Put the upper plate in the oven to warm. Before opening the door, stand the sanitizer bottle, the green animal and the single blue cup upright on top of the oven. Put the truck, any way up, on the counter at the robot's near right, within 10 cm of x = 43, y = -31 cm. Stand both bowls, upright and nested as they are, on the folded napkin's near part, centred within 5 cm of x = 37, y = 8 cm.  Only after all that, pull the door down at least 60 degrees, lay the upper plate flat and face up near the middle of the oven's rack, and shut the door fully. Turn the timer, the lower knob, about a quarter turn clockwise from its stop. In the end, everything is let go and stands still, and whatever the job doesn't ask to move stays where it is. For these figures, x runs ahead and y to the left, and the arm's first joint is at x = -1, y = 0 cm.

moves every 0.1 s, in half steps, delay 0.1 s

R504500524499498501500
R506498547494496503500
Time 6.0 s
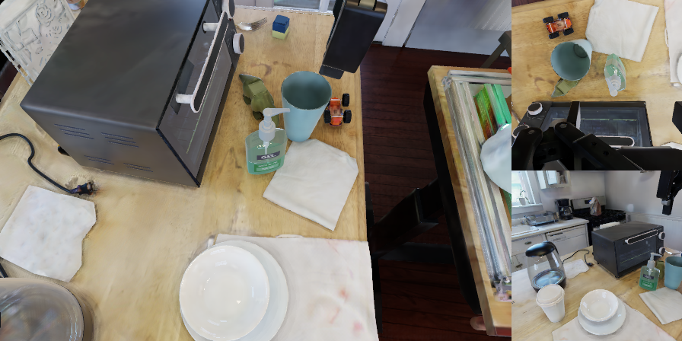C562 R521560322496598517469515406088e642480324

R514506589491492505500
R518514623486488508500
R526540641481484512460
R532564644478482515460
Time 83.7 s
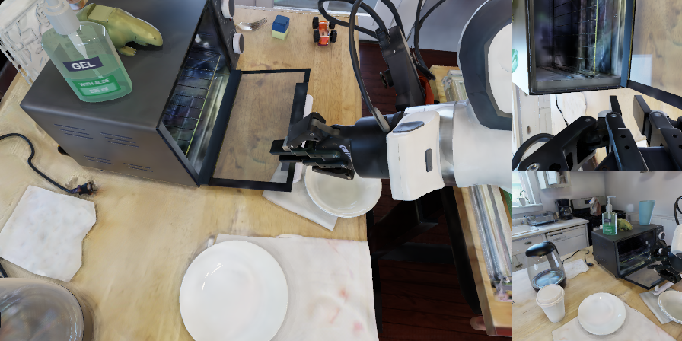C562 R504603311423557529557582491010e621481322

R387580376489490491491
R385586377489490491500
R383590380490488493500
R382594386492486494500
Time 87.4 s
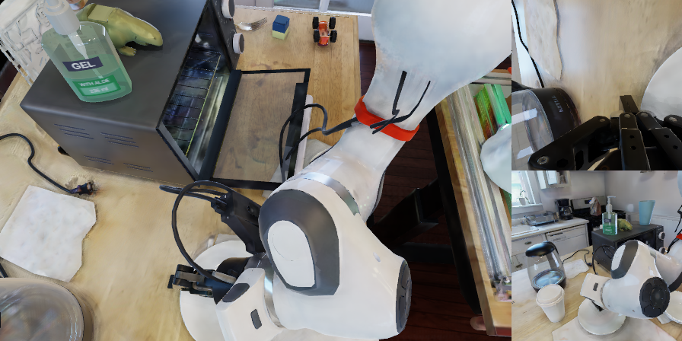C562 R466638276422561514560579490000e566512327

R531500492
R528498495
R527498496
R527498499
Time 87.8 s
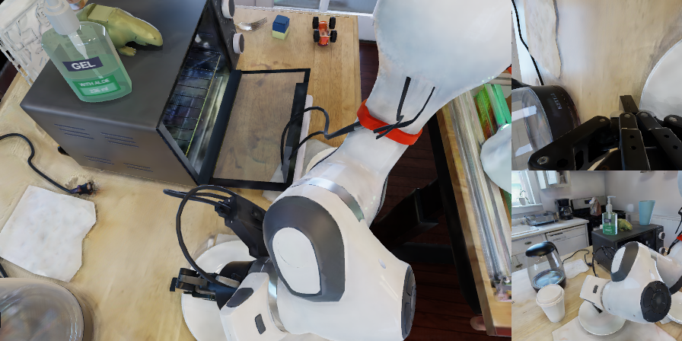C562 R467638275422560514559580490000e567512326

R527498499
R527498499
R524498499
R518498499
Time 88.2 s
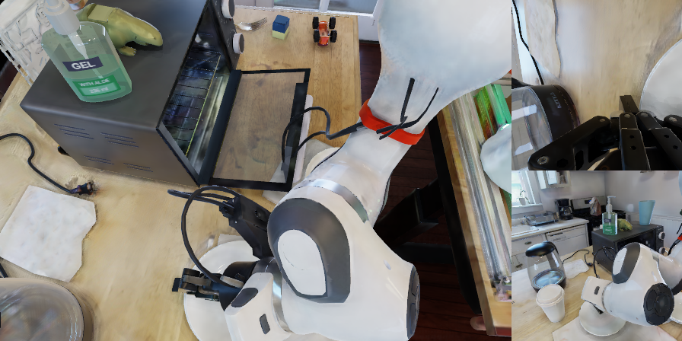C562 R468638275421560514559580489000e567511326

R511498500
R504498502
hold
R496500501
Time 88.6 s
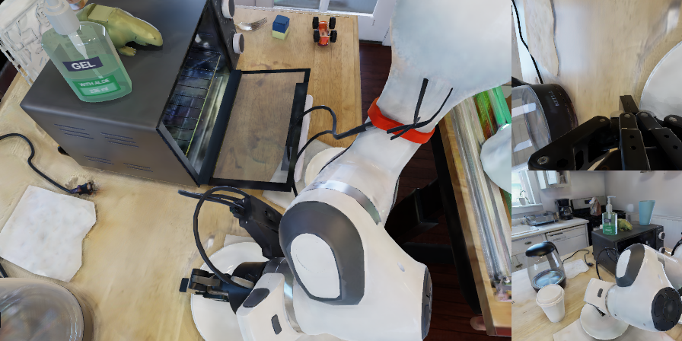C562 R471638275421559514558580489000e568510325

R494500500
R494500500
R494500500
R494500500
R494500500
R494500500
R494500500
R494500500
R494500500
R494500500
R494500500
R494500500
R494500500
R494476500
R497452500
R524432496501498501518
R555416491501498499518
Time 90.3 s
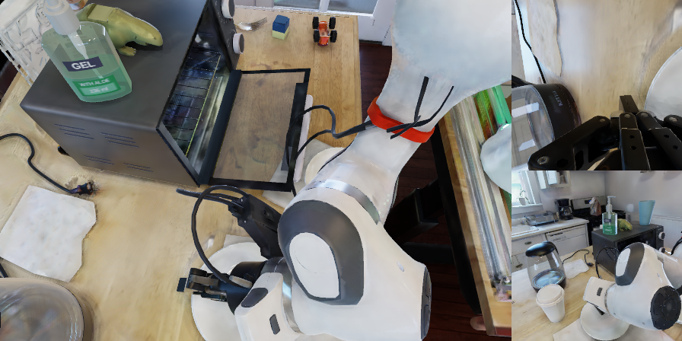C562 R469635274420558514557581489003e570508325

R611424486501498499515
R655438485503500500505
R684450487
R695456493504504504500
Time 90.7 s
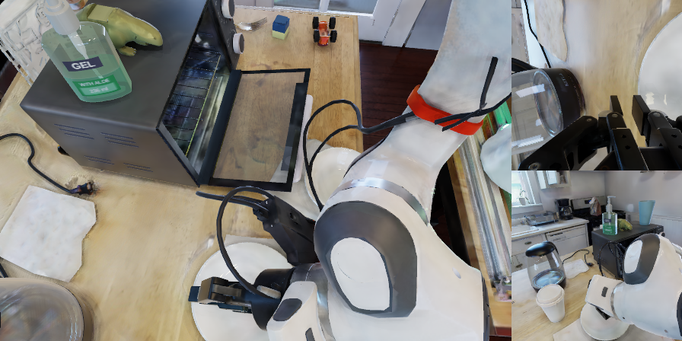C562 R484629268421560511559580490018e577501323

R694456497506504506500
R690452499505504509500
R660474505504506510500
R630498511504506510500
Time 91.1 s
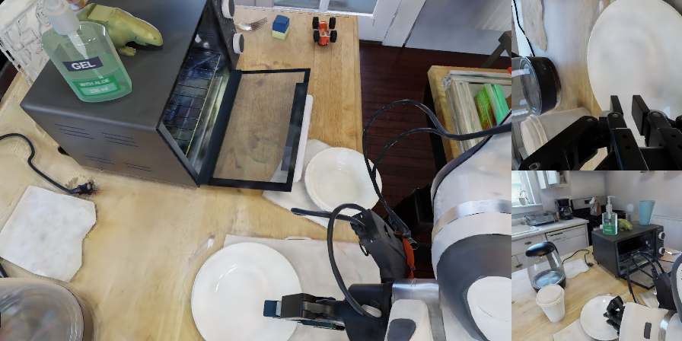C562 R511627263421560511559580490018e588493319

R580520517504506510500
R542536521503504506500
R517528517501504504500
R504520510
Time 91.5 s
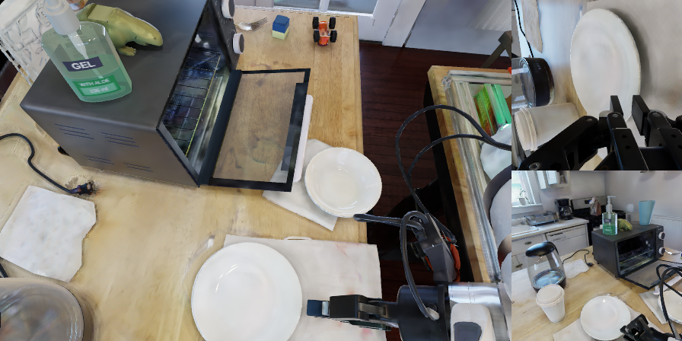C562 R520630265419557513556582491018e592491315

R501512507
R500504503
hold
hold
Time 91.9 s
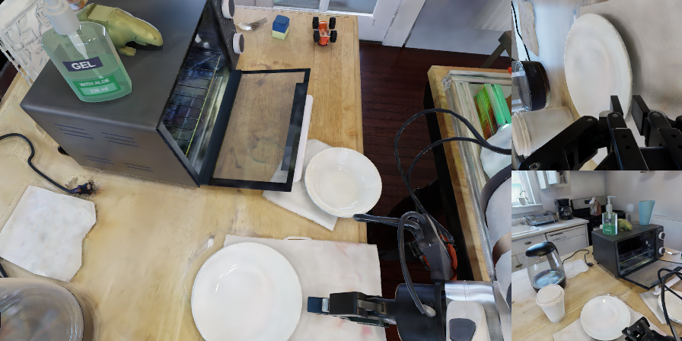C562 R520632266419557514556582491018e589493315

hold
hold
R499508499499500490500
R497516500496500482500
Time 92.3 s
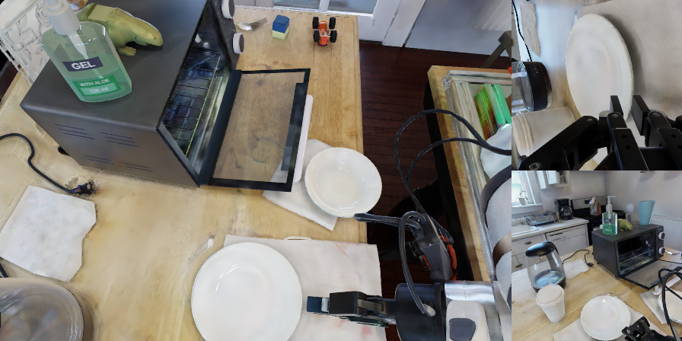C562 R520632266419556514555583490018e589493315

R491524503496502476500
R486526505496502473500
R479528507499502479500
R476530507500500483500
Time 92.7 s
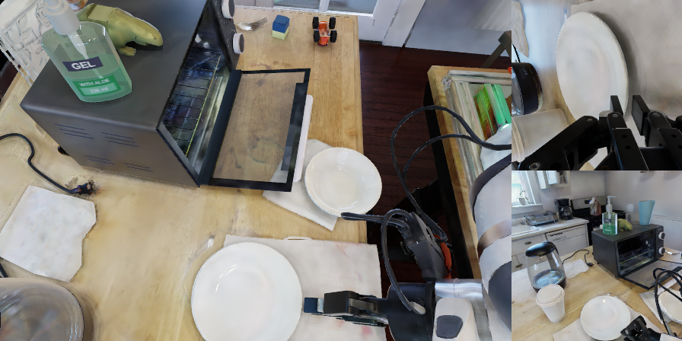C562 R519634266423562513561578488018e588493316

R484528504500500486500
R493522498500498489500
R497514497499498490500
R497508497500498492500
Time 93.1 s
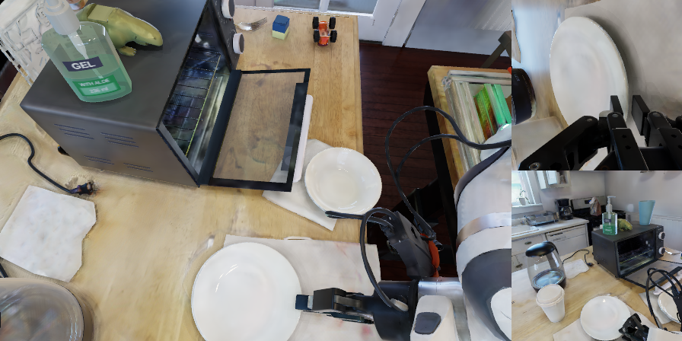C562 R517637267425564514563576487018e586495317

R497506497500498492500
R497504497500498492500
R497504500500498494500
hold
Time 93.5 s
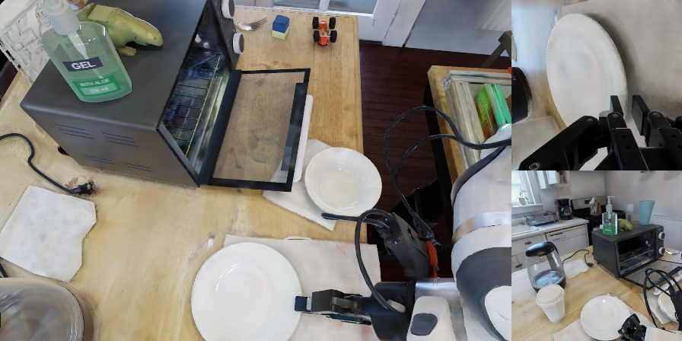C562 R517637267426566513565575488018e585495318

hold
R504500496
R503498494
R503498497
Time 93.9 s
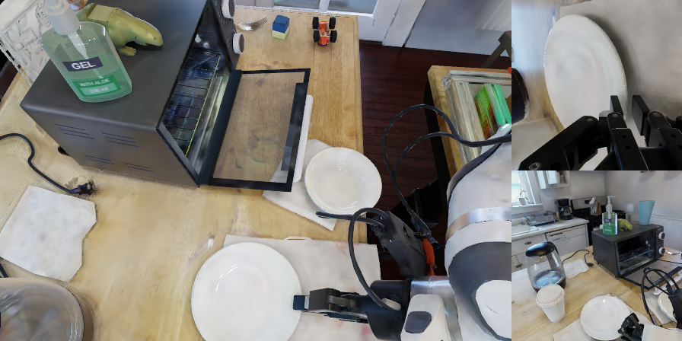C562 R517638267427567513566574488018e585495318

hold
hold
hold
hold
R501500501500500500482
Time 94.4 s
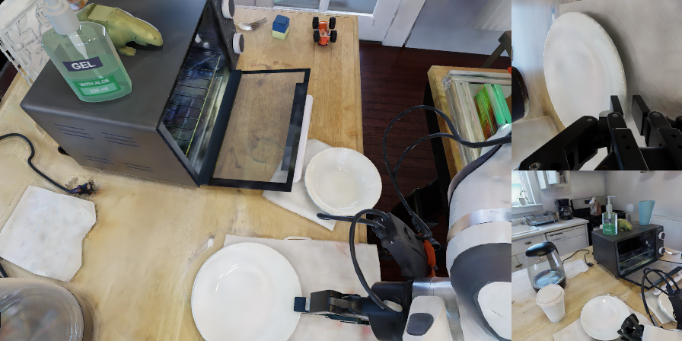C562 R517638266427567513566574488018e585495318

R501500501500500500482
R501500501500500500486
hold
hold
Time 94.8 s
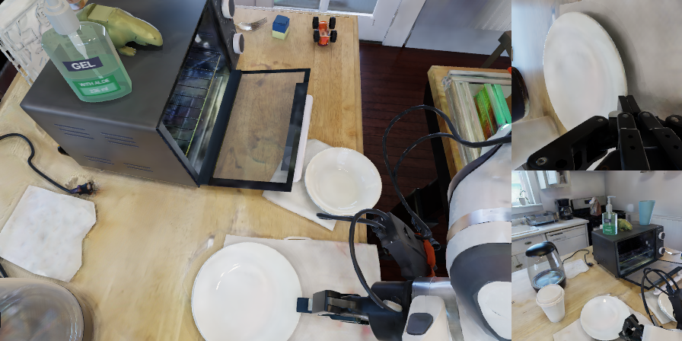C562 R517638266427567513566574488003e585495318

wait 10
R501478501
R501456501
R501428501
R500402503
R497394506
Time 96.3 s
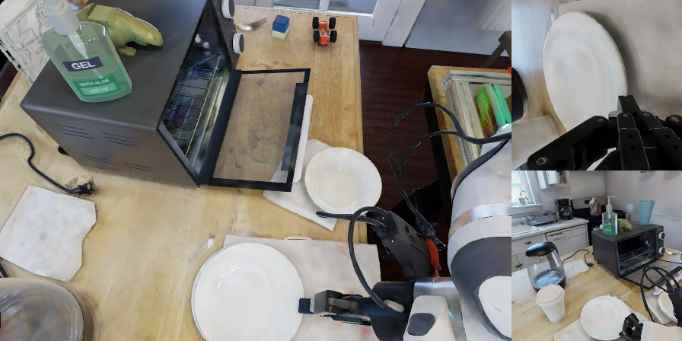C562 R517634266429569512568572487003e589493319

R496396507504500507498
R497420508504500507498
R500444508504500507498
R498464507
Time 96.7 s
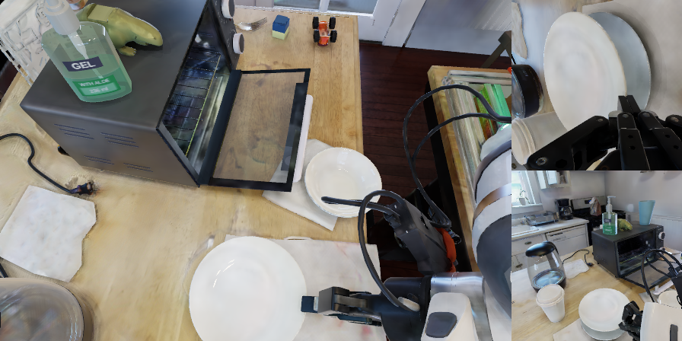C562 R517624266428568513567573488003e597488319

R500476506
R497478503
R496478501
R494478500
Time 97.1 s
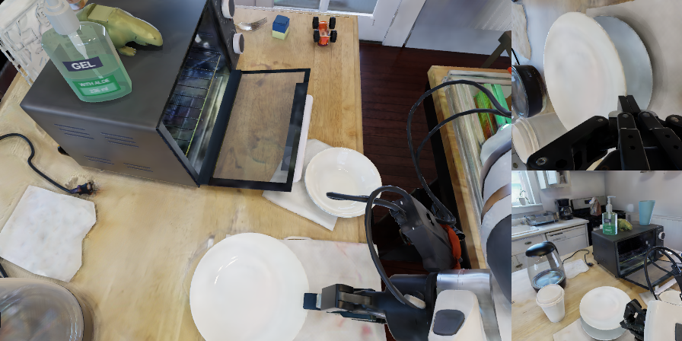C562 R517624267428568513567573488003e600486319

R497482500
R500488500
R501496501
hold
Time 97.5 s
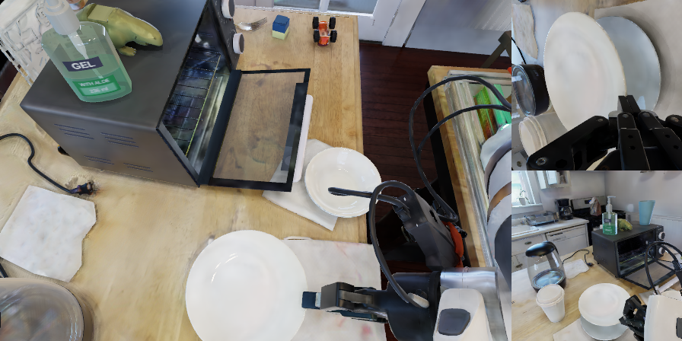C562 R517621267427567514566575488003e602486318

hold
R500504497
R499504496
R499504496
R499504496
R499504496
R499504496
R499504496
R499504496
R499504496
R499504496
R499502499
hold
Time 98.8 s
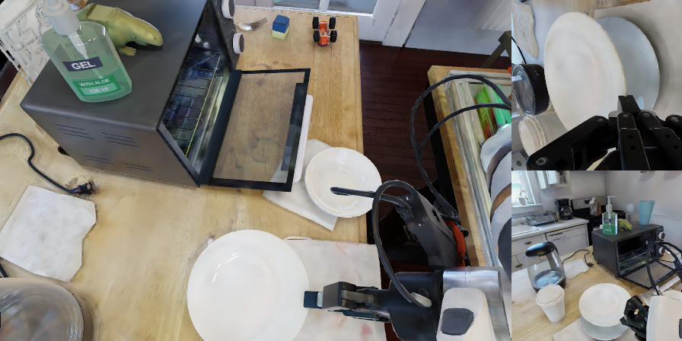C562 R517621267427567513566574489003e602485318

hold
R496500498
R496500498
hold
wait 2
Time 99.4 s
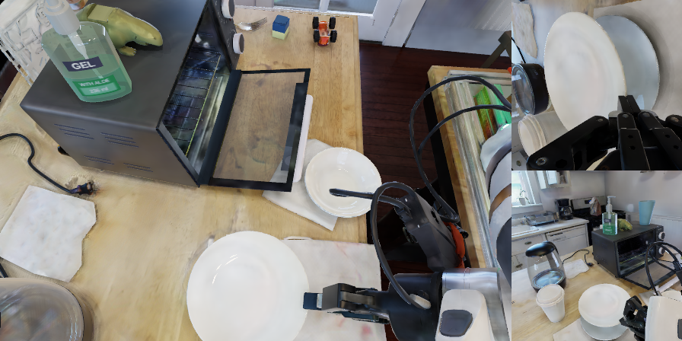C562 R517621266427567513566574488003e602486318

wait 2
R501494530500504500498
R503486552500506500498
R508474598501514501498
R517460636500518503498
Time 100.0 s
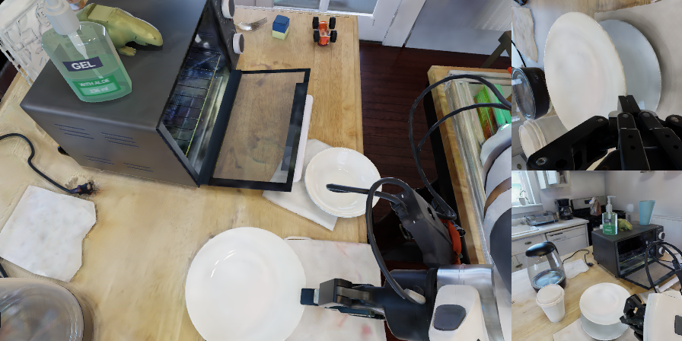C562 R516622270428567515566574487003e604485319

R522448670501522504498
R527438690501524507498
R521440699501526507498
R514446700503524509498
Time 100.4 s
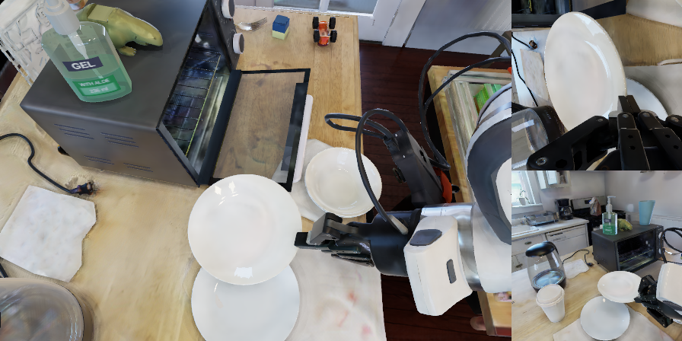C562 R515617294430567525564574479003e613482321

R500460697503524509498
R487474692501524507498
R469488670498522504498
R456498650499520501498
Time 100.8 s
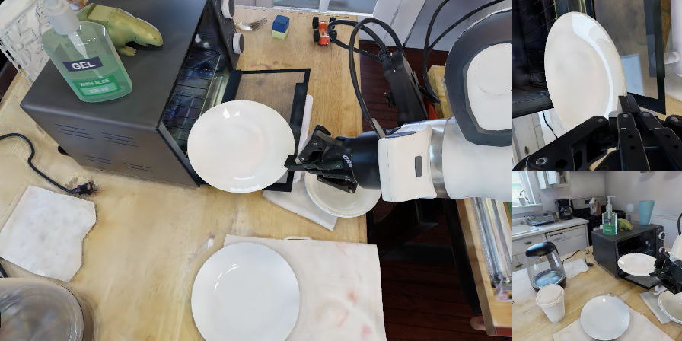C562 R512612323431563536556578472003e619480323

R435504612497512500498
R416510580496504498498
R400518554
R390522541496496496498
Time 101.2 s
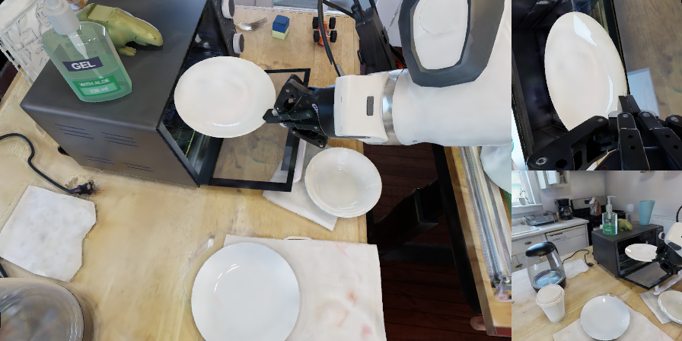C562 R502610339432561541552579468003e613481328

R383526537497496494498
R382526535497494494498
R385526536497494494498
R387526536499494496498
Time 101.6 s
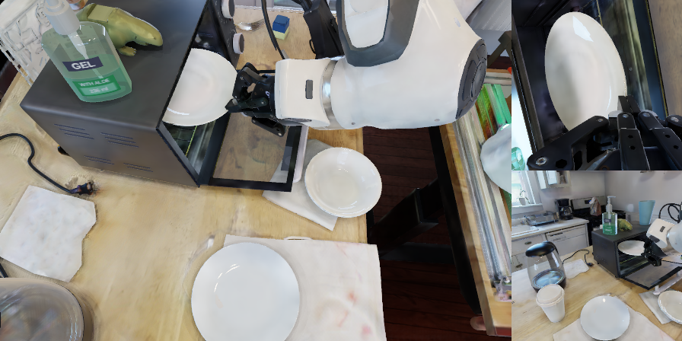C562 R486611345433562541552579467003e601485335

R407528528499494496498
R425530519499494496498
R440532513499494496498
R452530510499494496498
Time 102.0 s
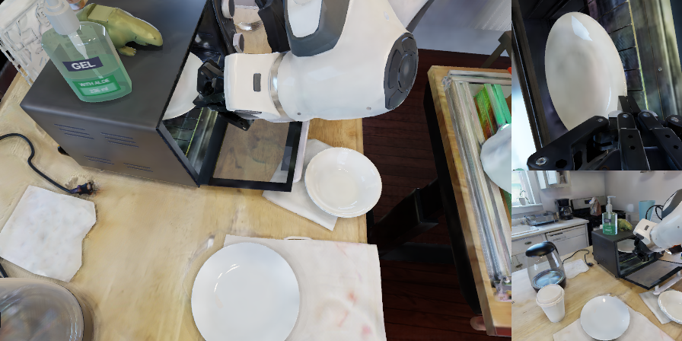C562 R474614348433562541553578467003e592490340

R467522506499494496498
R480514505
R490508504
R497504503
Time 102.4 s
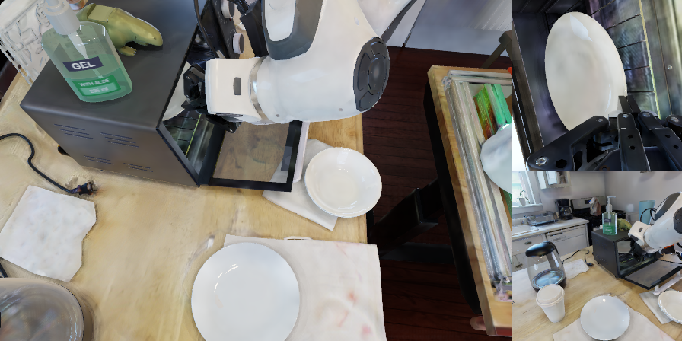C562 R470617349433563540554578467003e588493342

R500502503500496497514
R500500503499496499513
R501502501499496499511
R503502500
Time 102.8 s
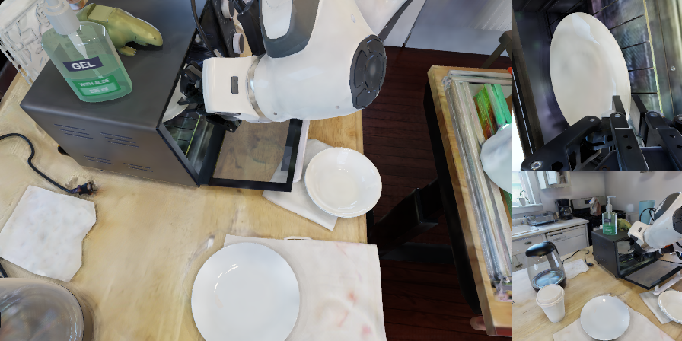C562 R469616349433563539554578468016e587493343

R506504497
R504504496
R503504494
R503502494
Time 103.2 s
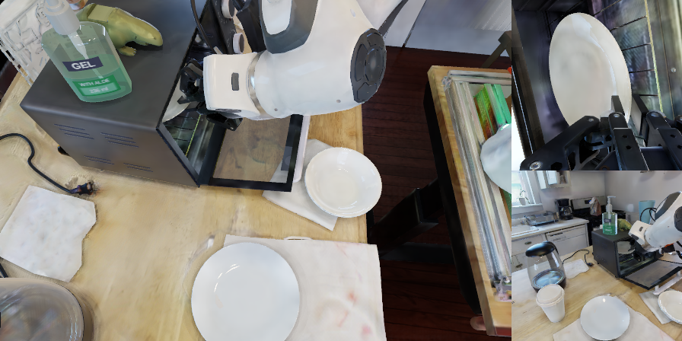C562 R469617350433564538555577468016e587493343

R502502496
R503502497
R503502500
R504502502
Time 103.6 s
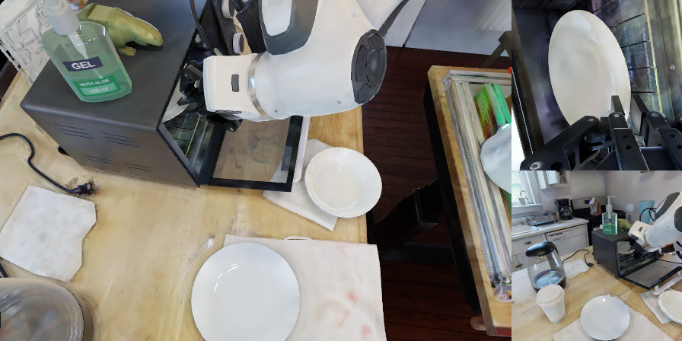C562 R469617349433564538555577468016e588493343

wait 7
R514496492
R530492482
R546488476
R554480473
R571470468503504503500
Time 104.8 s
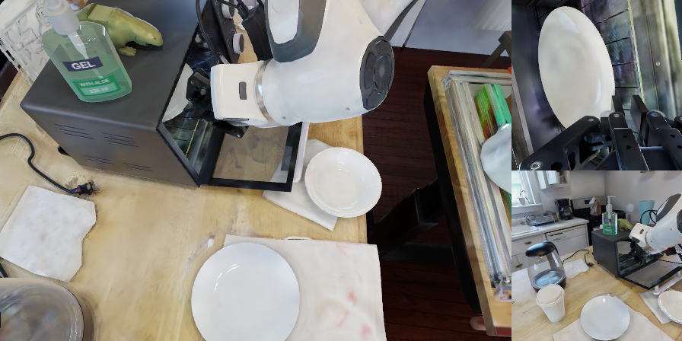C562 R473619345434565537557576468016e589492342

R586462462504504504500
R615456464504506504500
R642450469507506504500
R666452500513506502500
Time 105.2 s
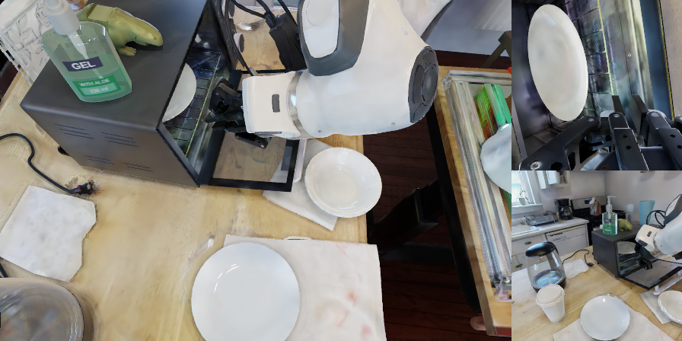C562 R486617339434566536558575469016e598487337

R679456528517504500500
R683458552518504502500
R682462561518502502500
R673488553518500502508
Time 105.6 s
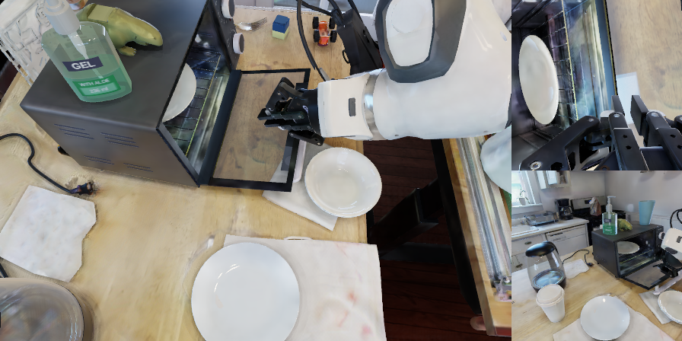C562 R511616343436565541561576475016e613481329

R666514541518500499507
R624546525516500499505
R580568515517498500500
R525564509511496503500
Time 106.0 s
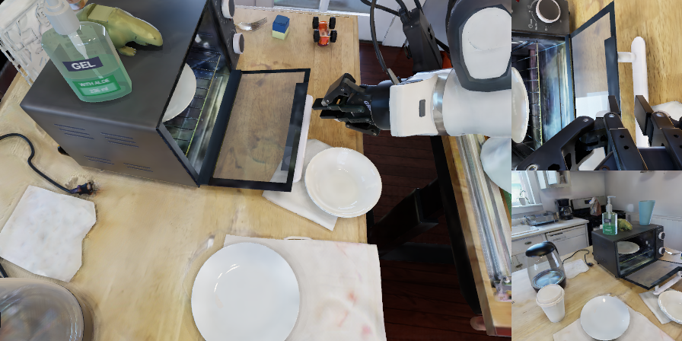C562 R533622350438562548563576483023e622480325

R487560507507496502500
R473542501
R472528497
R473514495
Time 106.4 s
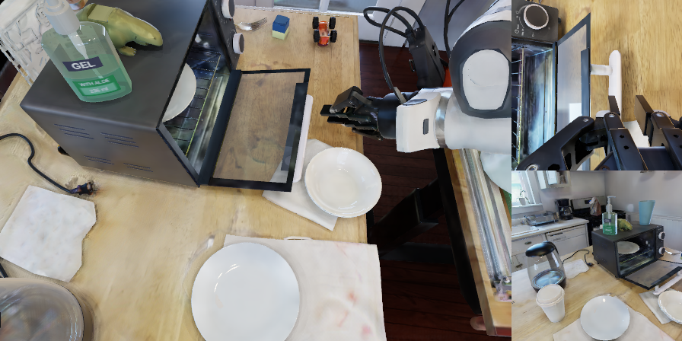C562 R535629351438561549564576488023e615481327

R476504498
R479500498
R480498500
R484500501
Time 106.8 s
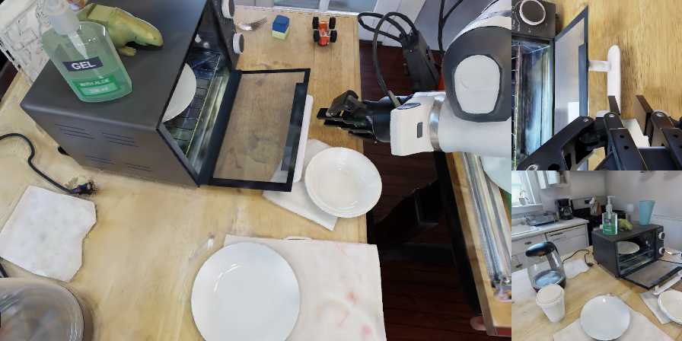C562 R533629350437561549564576487023e613481329

R490502501
R496504498
R499502496
R500500494
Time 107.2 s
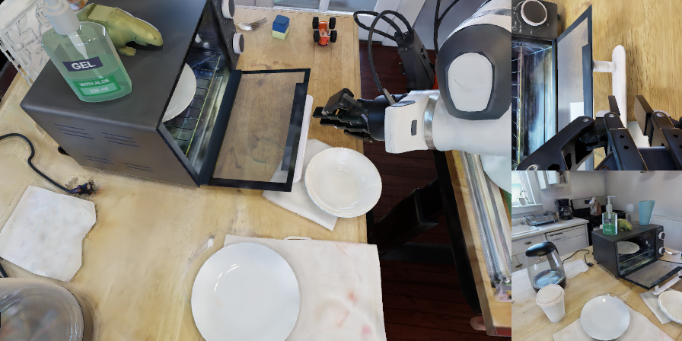C562 R532630351437561549563576486023e612481329

R500498494
R501498499
hold
hold
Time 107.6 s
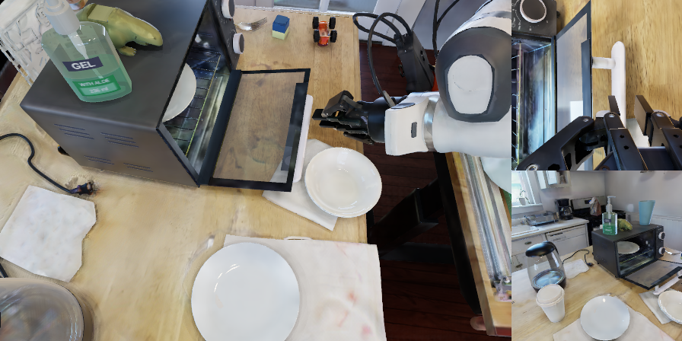C562 R531630350437561548563576486023e611482330

hold
R494506508
R484514515
R475524521
R470534523
R468538522
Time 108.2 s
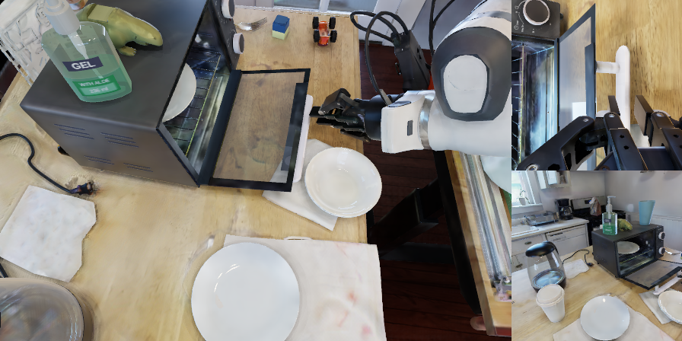C562 R529630353436559549562577488023e608482331

R471540522
R480532517
R487524512
R493516510
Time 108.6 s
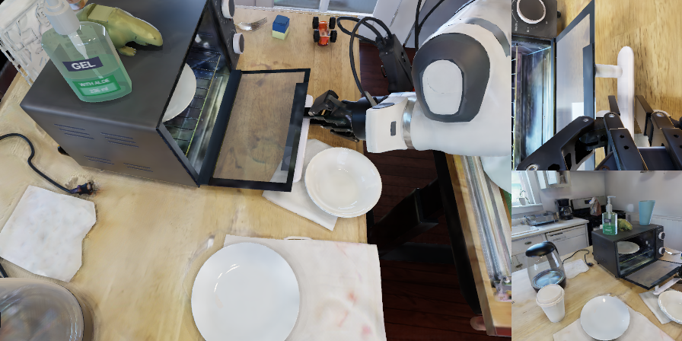C562 R526634354436560549563577487023e602485335

R496508507
R494486508497502494500
R491464508496502490500
R487436507496500482500
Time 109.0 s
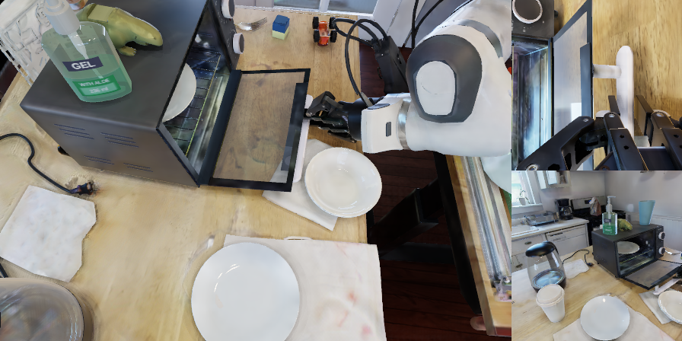C562 R525635355437561548563576486023e603484335

R484406510496500476500
R474378511495500472500
R461358515495498472500
R440348518496498473500
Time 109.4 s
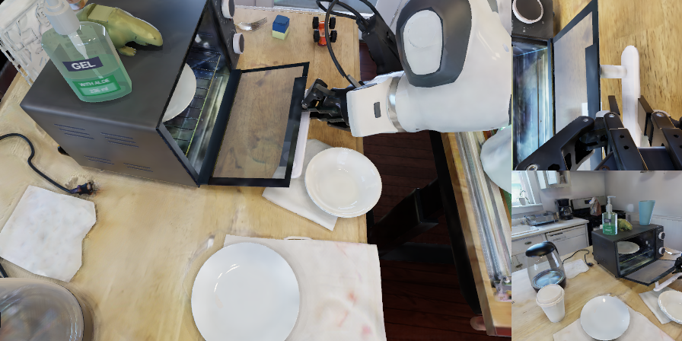C562 R524626355450573546575564481023e611482332

R425348522498496474500
R410360525496494476500
R423394518496492482500
R415402518495492480500
